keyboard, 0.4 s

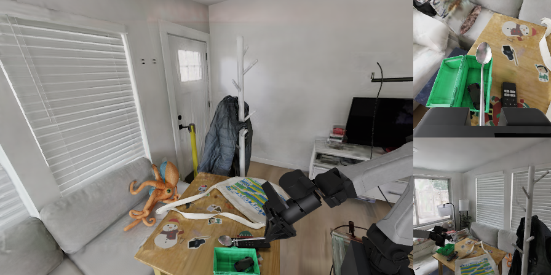R 165 499 374, -76 65 -3, -3 0 100, 6. Camera 621, -2 36 93, 100 6 0

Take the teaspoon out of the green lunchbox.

> a42 f22 w68 e3 x6
